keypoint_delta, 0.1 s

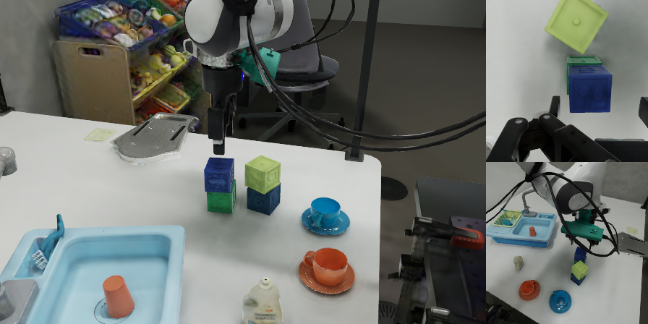R -38 413 791, 0 100 1, -16 0 -99, 81. Camera 569, 0 50 87, 100 0 0

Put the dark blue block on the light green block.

R488500506495501494508499501
